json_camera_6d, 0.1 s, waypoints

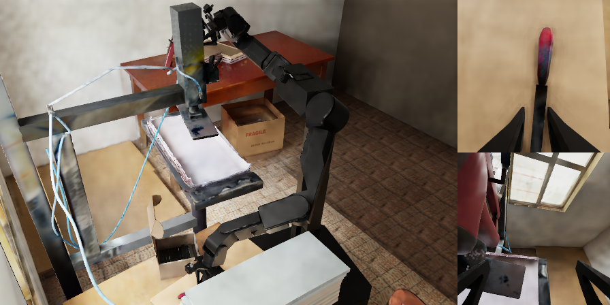R -137 -476 1698, -87 50 -4, -43 -70 57, 99. L -95 475 1486, -32 91 28, -63 -42 66, 26. Camera 1330, 0 -83 -56
{"right": {"position": [-0.137, -0.476, 1.698], "rotation": [-0.252, -0.511, -0.822, -0.431, -0.701, 0.568], "gripper": 0.099}, "left": {"position": [-0.095, 0.475, 1.486], "rotation": [-0.711, -0.033, -0.703, -0.628, -0.419, 0.655], "gripper": 0.026}}

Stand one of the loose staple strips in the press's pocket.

{"right": {"position": [-0.137, -0.476, 1.698], "rotation": [-0.252, -0.511, -0.822, -0.431, -0.701, 0.568], "gripper": 0.099}, "left": {"position": [-0.102, 0.464, 1.478], "rotation": [-0.716, 0.003, -0.698, -0.645, -0.386, 0.660], "gripper": 0.026}}
